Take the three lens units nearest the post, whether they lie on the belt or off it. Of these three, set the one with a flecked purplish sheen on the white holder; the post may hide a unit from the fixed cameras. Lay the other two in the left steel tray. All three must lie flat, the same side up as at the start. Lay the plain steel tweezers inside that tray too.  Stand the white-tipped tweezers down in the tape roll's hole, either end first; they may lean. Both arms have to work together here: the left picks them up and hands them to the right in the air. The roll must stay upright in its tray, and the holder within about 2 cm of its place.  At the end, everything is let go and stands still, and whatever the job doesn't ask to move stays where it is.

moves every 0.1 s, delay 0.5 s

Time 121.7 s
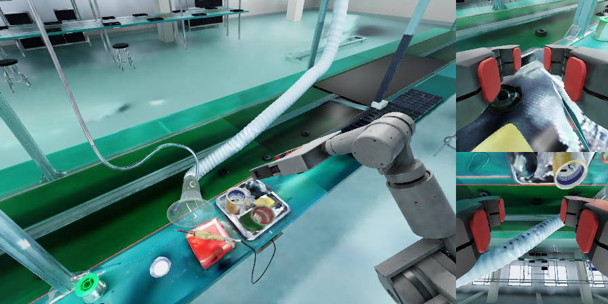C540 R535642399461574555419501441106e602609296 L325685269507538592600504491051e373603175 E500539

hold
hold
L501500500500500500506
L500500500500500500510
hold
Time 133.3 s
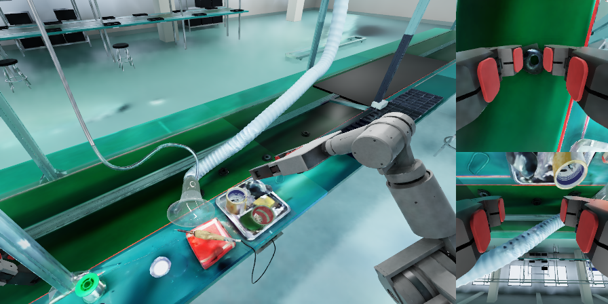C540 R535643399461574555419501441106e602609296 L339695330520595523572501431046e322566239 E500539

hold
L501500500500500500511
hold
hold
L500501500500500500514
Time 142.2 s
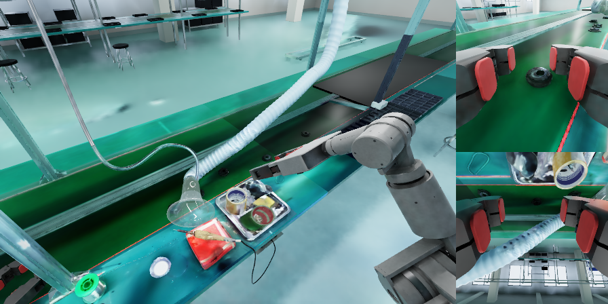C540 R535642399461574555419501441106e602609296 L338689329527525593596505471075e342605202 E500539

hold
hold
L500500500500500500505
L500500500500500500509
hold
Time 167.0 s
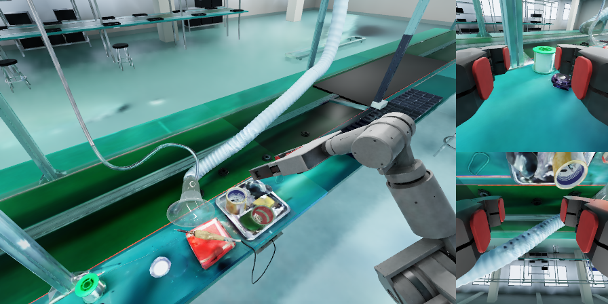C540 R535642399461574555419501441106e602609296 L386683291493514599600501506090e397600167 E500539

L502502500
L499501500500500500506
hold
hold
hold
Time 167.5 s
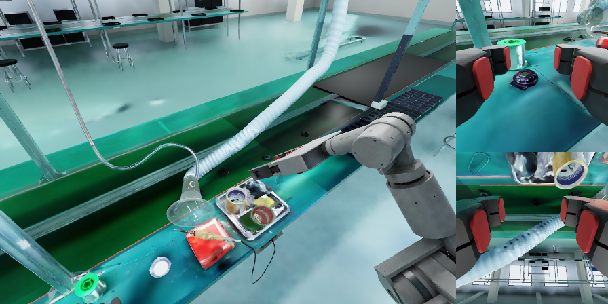C540 R535642399461574555419501441106e602609296 L405687298486517597599505514085e414602169 E500539

L500500500500500500508
hold
hold
hold
L500500500500500500505
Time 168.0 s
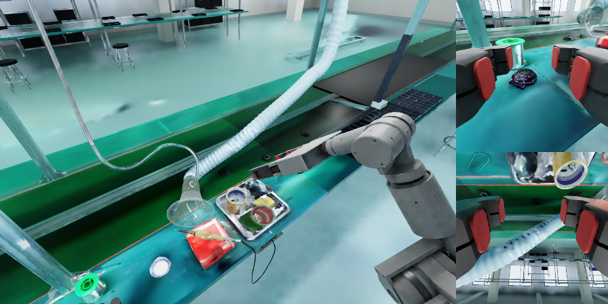C540 R535642399461574555419501441106e602609296 L405687298485518597599505514086e414602169 E500539

L500500500500500500507
hold
hold
L500500500500500500505
L500500500500500500507
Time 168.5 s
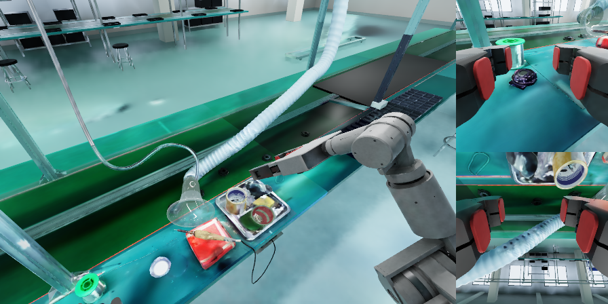C540 R535642399461574555419501441106e602609296 L405687298485518597599505514089e414602169 E500539

hold
hold
L500500500500500500505
L500500500500500500507
hold
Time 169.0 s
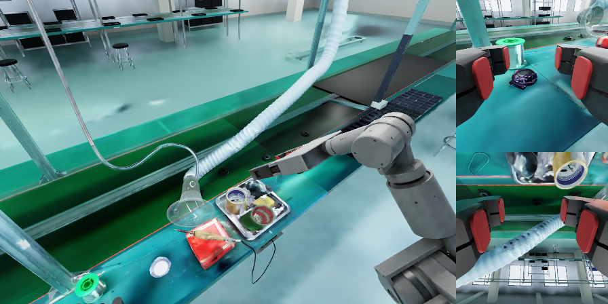C540 R535642399461574555419501441106e602609296 L405687298485518597599505514092e414602169 E500539

hold
hold
L500500500500500500508
hold
hold
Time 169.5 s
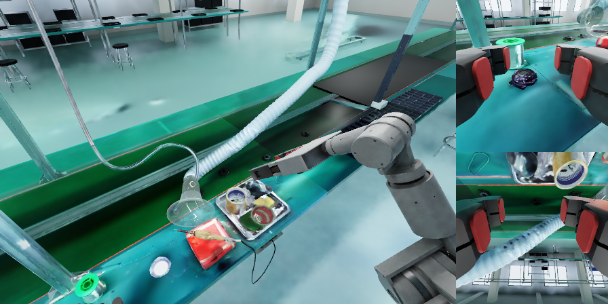C540 R535642399461574555419501441106e602609296 L405687298485518597599505514088e414602169 E500539

hold
L500500500500500500509
hold
hold
hold
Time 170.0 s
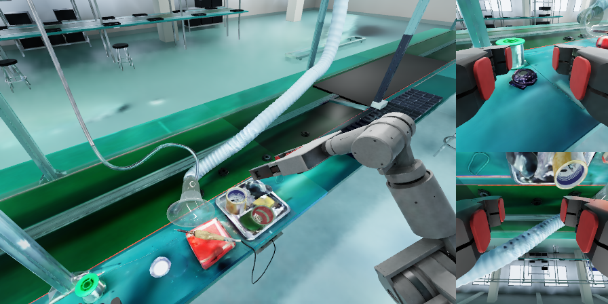C540 R535642399461574555419501441106e602609296 L405687298485518597599505514082e414602169 E500539

L500500500500500500508
hold
hold
hold
L500500500500500500505
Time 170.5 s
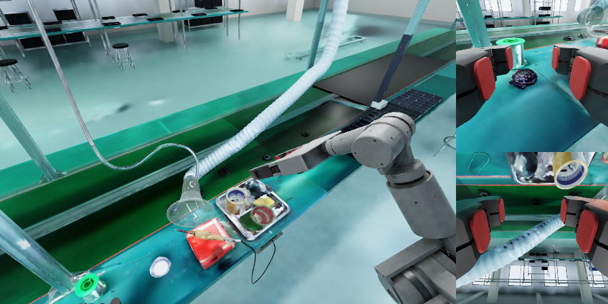C540 R535642399461574555419501441106e602609296 L405687298485518597599505514086e414602169 E500539

L500500500500500500505
hold
hold
L500500500500500500506
L500500500500500500507
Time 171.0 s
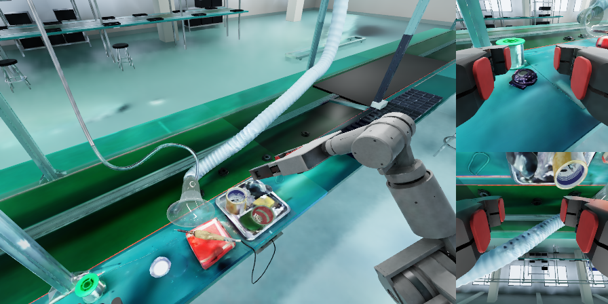C540 R535642399461574555419501441106e602609296 L405687298485518597599505514090e414602169 E500539

hold
hold
hold
L500500500500500500508
hold
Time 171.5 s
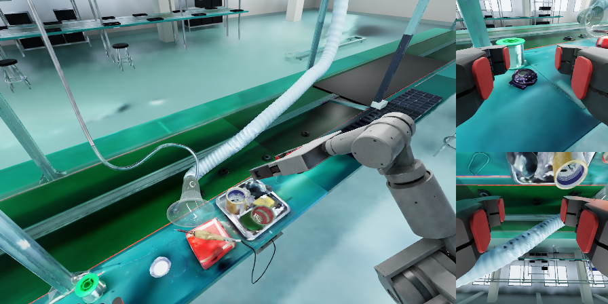C540 R535642399461574555419501441106e602609296 L405687298485518597599505514092e414602169 E500539

hold
hold
L500500500500500500508
hold
hold
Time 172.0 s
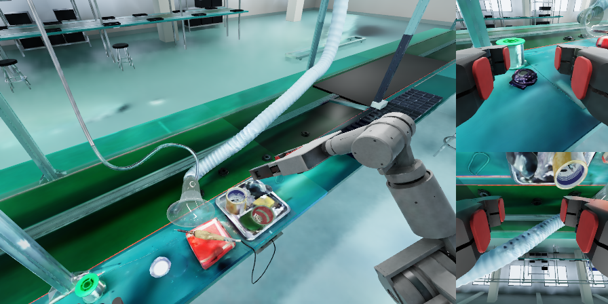C540 R535642399461574555419501441106e602609296 L405687298485518597599505514088e414602169 E500539

hold
L500500500500500500507
hold
hold
hold
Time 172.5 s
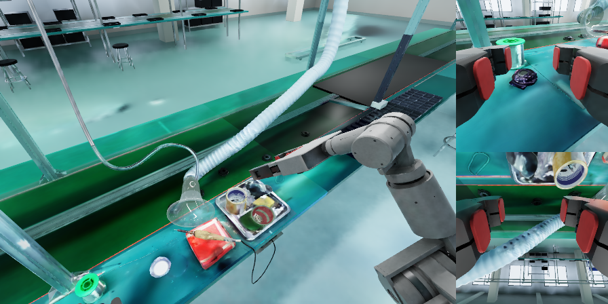C540 R535642399461574555419501441106e602609296 L405687298485518597599505514083e414602169 E500539

L500500500500500500506
hold
hold
hold
L500500500500500500505
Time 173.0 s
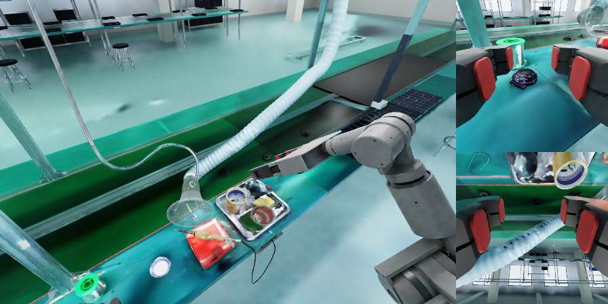C540 R535642399461574555419501441106e602609296 L405687298485518597599505514085e414602169 E500539

hold
hold
hold
L500500500500500500506
L500500500500500500505
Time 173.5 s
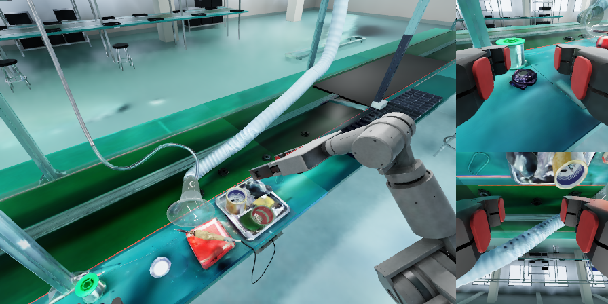C540 R535642399461574555419501441106e602609296 L405687298485518597599505514091e414602169 E500539

hold
hold
L500500500500500500507
hold
hold
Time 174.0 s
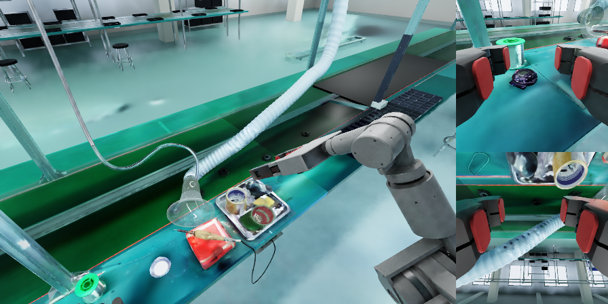C540 R535642399461574555419501441106e602609296 L405687298485518597599505514089e414602169 E500539

hold
L500500500500500500508
hold
hold
hold
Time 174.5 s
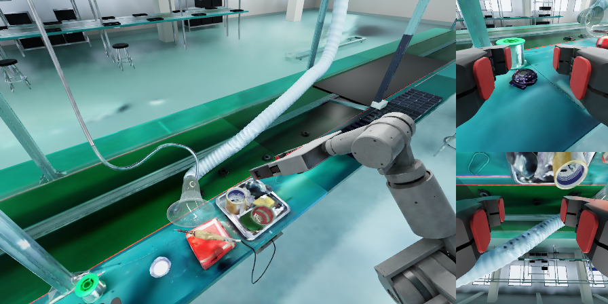C540 R535642399461574555419501441106e602609296 L405687298485518597599505514083e414602169 E500539

L500500500500500500508
hold
hold
hold
L500500500500500500506
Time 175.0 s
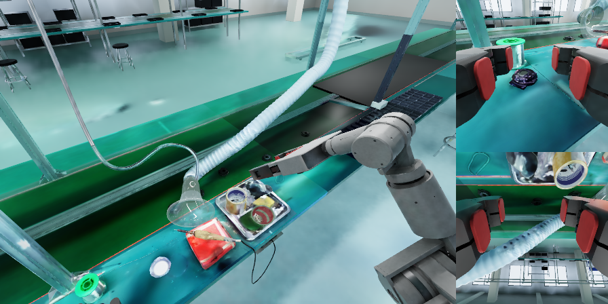C540 R535642399461574555419501441106e602609296 L405687298485518597599505514085e414602169 E500539

L500500500500500500505
hold
hold
L500500500500500500505
L500500500500500500507
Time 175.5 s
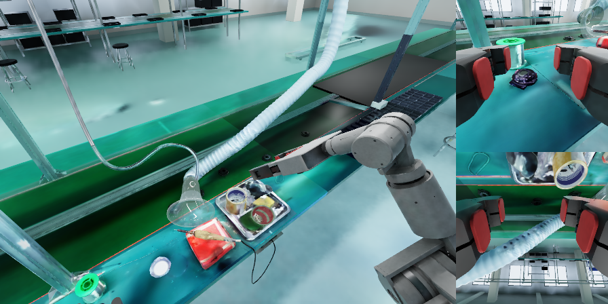C540 R535642399461574555419501441106e602609296 L405687298485518597599505514091e414602169 E500539

hold
hold
L500500500500500500505
L500500500500500500507
hold
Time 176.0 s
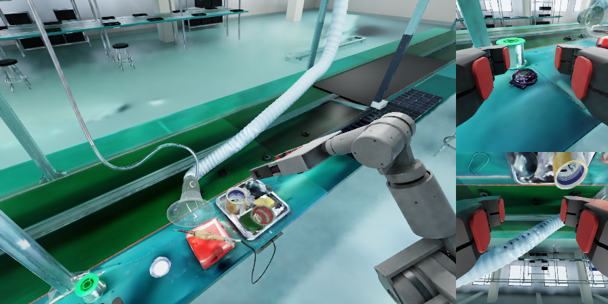C540 R535642399461574555419501441106e602609296 L405687298485518597599505514092e414602169 E500539

hold
hold
L500500500500500500508
hold
hold
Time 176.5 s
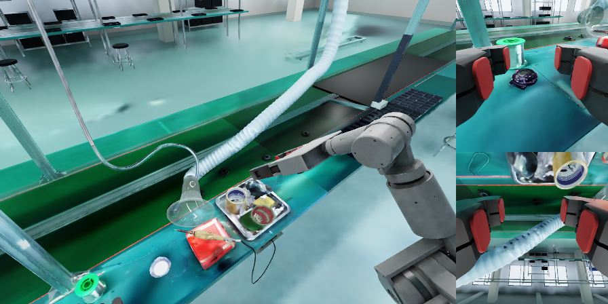C540 R535642399461574555419501441106e602609296 L405687298485518597599505514088e414602169 E500539

L499500500
L497500500
L497500500e484503498
L497501500e480504498
L497503499
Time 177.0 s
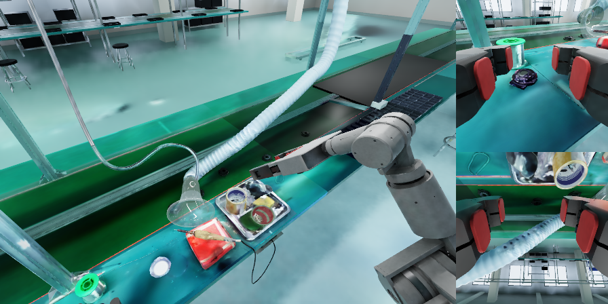C540 R535642399461574555419501441106e602609296 L405687298485518597599505514083e413602169 E500539

L497503500500500500505
L498502500
L498502500e484505501
L497503500e481506502
L497504499500500500508
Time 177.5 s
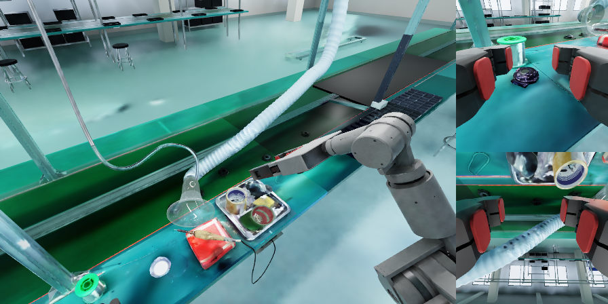C540 R535642399461574555419501441106e602609296 L404688298486518597599505514087e408603168 E500539

L498503500
L498503500
L497503500e489504502
L497503500500500500507e487504502
L498502500
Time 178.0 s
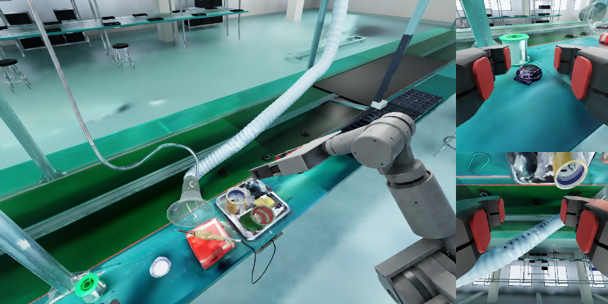C540 R535642399461574555419501441106e602609296 L402689297486518597599505514089e403605169 E500539

L499503500
L499504500
L500503500500500500506
L500502500500500500506
L500502500e491504503
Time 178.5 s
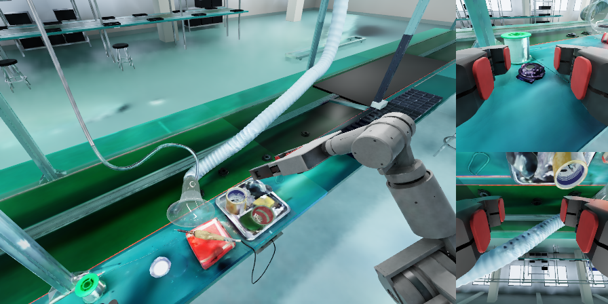C540 R535642399461574555419501441106e602609296 L401690297485518597599505514088e400607170 E500539

L499502500e490504503
L499503500500500500505
L500503500500500500507
L500502500
L499502500
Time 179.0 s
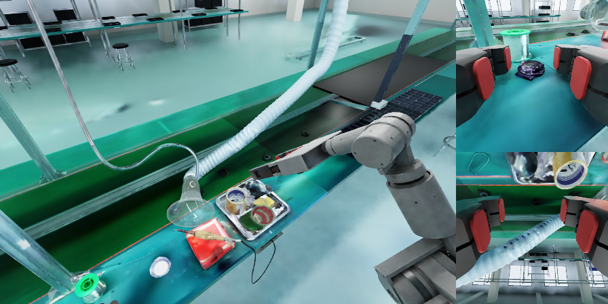C540 R535642399461574555419501441106e602609296 L401692297486518597599506514084e400608171 E500539

L500502500500500500506
L500502500
L500502500
L500503500e494503503
L500503500500500500505e493504503
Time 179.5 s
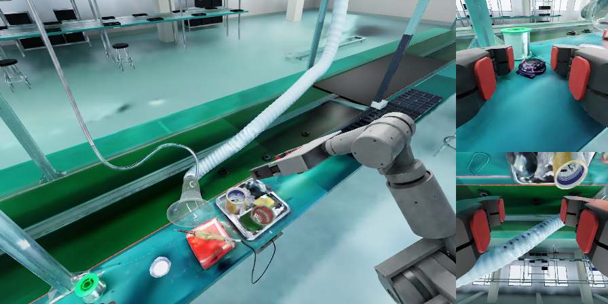C540 R535642399461574555419501441106e602609296 L401693297485518597599505514082e397610172 E500539

L499503500
L500503499
L500503499
L500504500
L500500500
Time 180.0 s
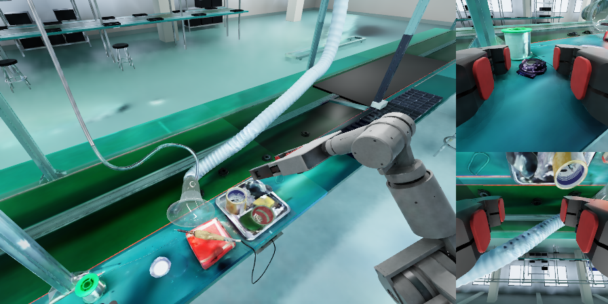C540 R535642399461574555419501441106e602609296 L401693298485517597599505514086e396611173 E500539

L500500500500500500500
hold
L500500500500500500506
L500500500500500500506
hold
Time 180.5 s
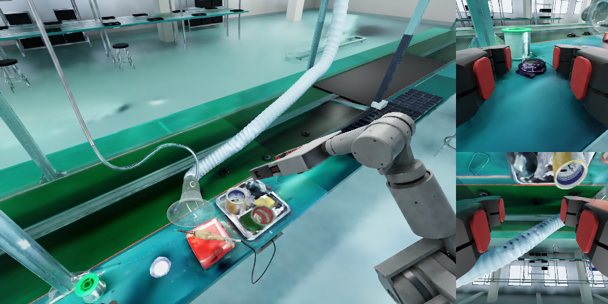C540 R535642399461574555419501441106e602609296 L401693298485516598599504514084e396612174 E500539

hold
hold
L500500500500500500508
hold
hold
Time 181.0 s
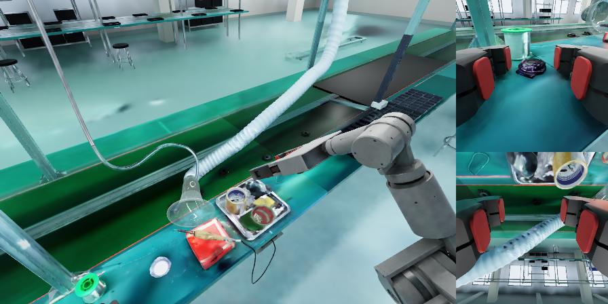C540 R535642399461574555419501441106e602609296 L401693298485516598599504514084e396612174 E500539

hold
L500500500500500500508
hold
hold
hold
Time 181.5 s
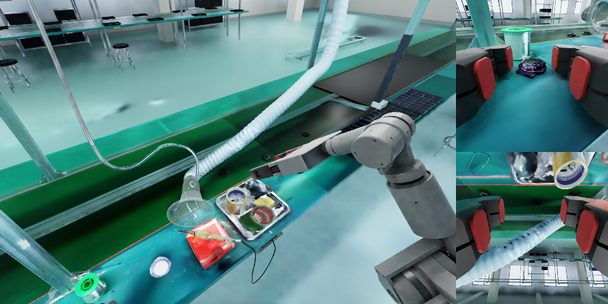C540 R535642399461574555419501441106e602609296 L401693298485516598599504514079e396612174 E500539

L500500500500500500509
hold
hold
hold
L500500500500500500508
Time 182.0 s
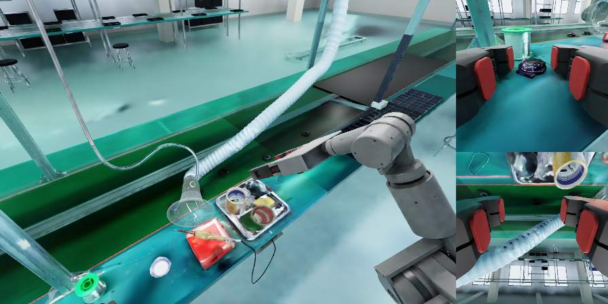C540 R535642399461574555419501441106e602609296 L401693298485516598599504514083e396612174 E500539

hold
hold
hold
L500500500500500500509
hold
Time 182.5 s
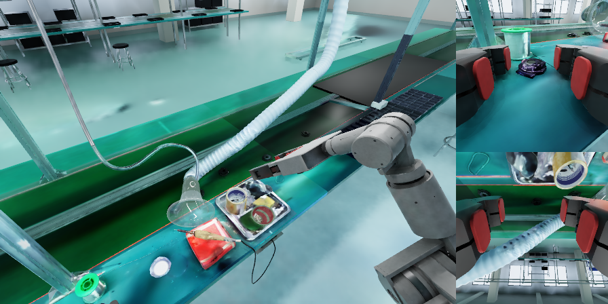C540 R535642399461574555419501441106e602609296 L401693298485516598599504514089e396612174 E500539

hold
hold
L500501500500500500508
hold
hold
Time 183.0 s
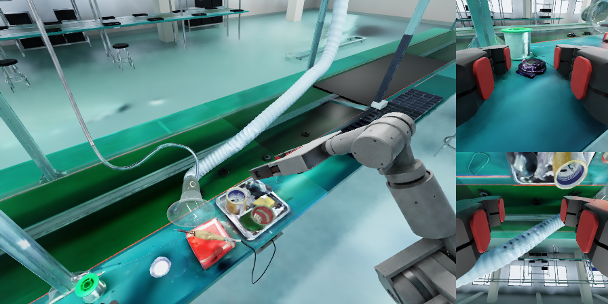C540 R535642399461574555419501441106e602609296 L401693298485516598599504514085e396612174 E500539

L500500500500500500505
L500500500500500500507
hold
hold
L500500500500500500507
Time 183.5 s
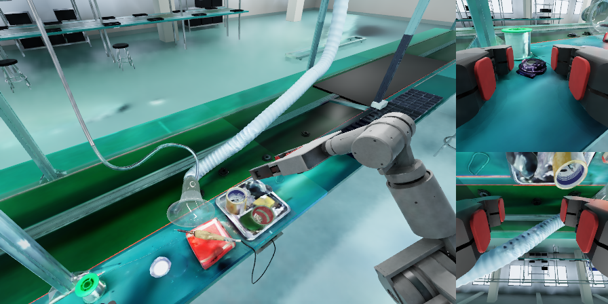C540 R535642399461574555419501441106e602609296 L401693298485516598599504515080e396612174 E500539

L500500500500500500505
hold
hold
L500500500500500500506
L500500500500500500506
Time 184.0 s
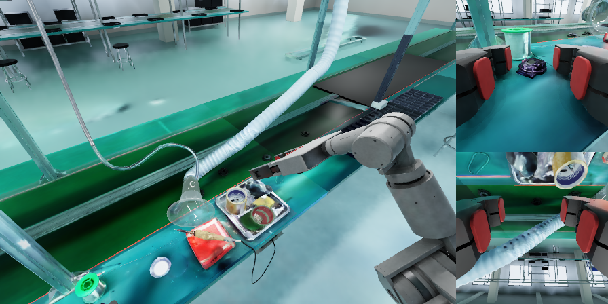C540 R535642399461574555419501441106e602609296 L401693298485516598599504515088e396612174 E500539

hold
hold
L500500500500500500505
L499500500500500500485
L498501501500500500485
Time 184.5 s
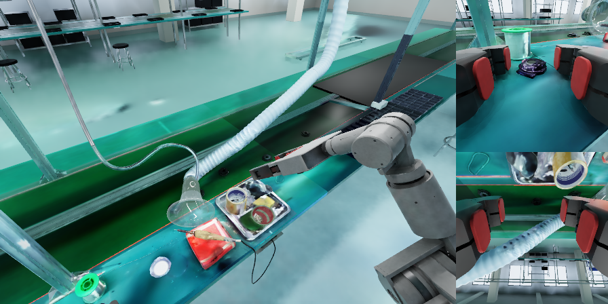C540 R535642399461574555419501441106e602609296 L401693298485516598599504515088e396612174 E500539

L498501501500500500485
L497501500500500500493
L497502499500500500485
L497501500500500500485
L497502500500500500485
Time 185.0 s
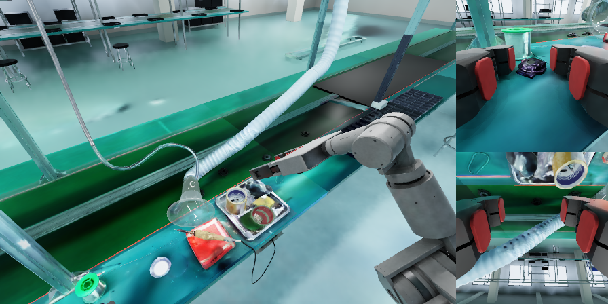C540 R535642399461574555419501441106e602609296 L401693298485516598599504514071e396612174 E500539

L499501499500500500486
L499500500500500500486
L500501500500500500488
L500501500500500500490
L500500500499500500491
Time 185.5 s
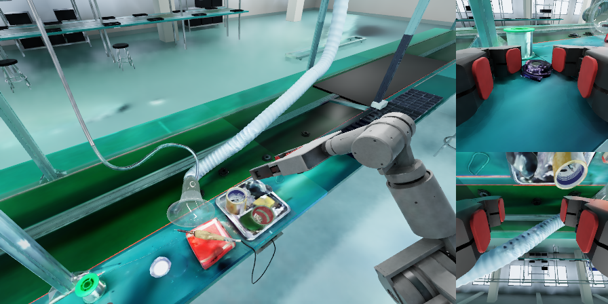C540 R535642399461574555419501441106e602609296 L399693298485515598599503514035e395613174 E500539

L500500500499500500495
L500501499500500501492
L499500500500500500492
L500500500500500500495
hold
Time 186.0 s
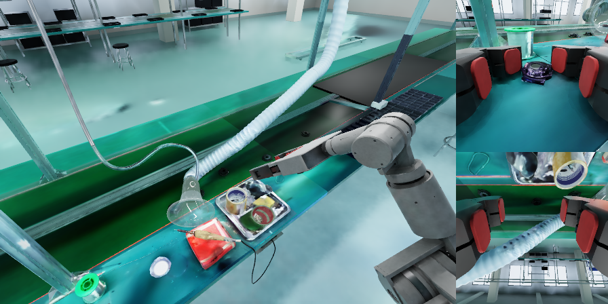C540 R535642399461574555419501441106e602609296 L399693298485515598599503514024e395613175 E500539

hold
hold
L500498500
L500497500
L501496500
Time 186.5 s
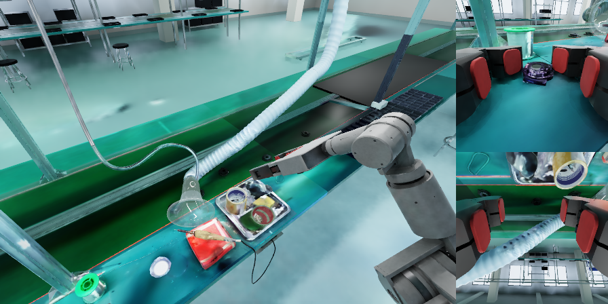C540 R535642399461574555419501441106e602609296 L399693298485515598599504514021e395613175 E500539

L501494500
L503494502
L506495503500501500491
L509497505500502500491
L512498506500502499491
L509498505
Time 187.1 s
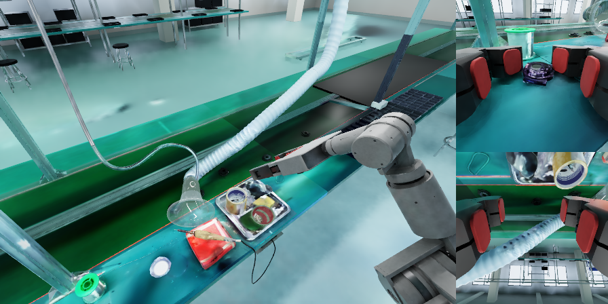C540 R535642399461574555419501441106e602609296 L399693298485516598599504515021e395612174 E500539

L509498505500502500491
L511499506
L512499507501502500491
L508499505
L508498506500502500491
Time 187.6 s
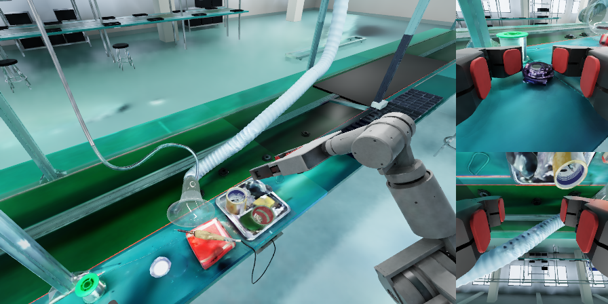C540 R535642399461574555419501441106e602609296 L403691300487516598599504512021e395611173 E500539

L511500506
L512500507500502499491
L511500507e497504504
L511499508501502500491
L510499508501502500491
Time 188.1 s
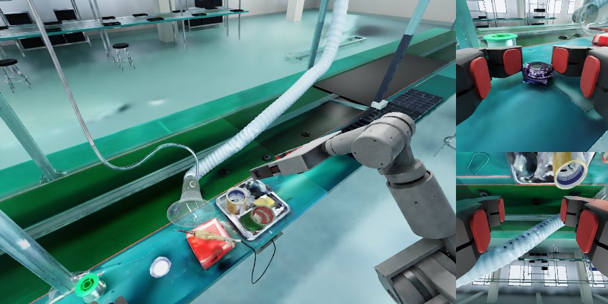C540 R535642399461574555419501441106e602609296 L408691303491516598600504509021e395611173 E500539

L511499508500502500491
L511499509500502500491
L507499506
L507499506500502500491
L509499509
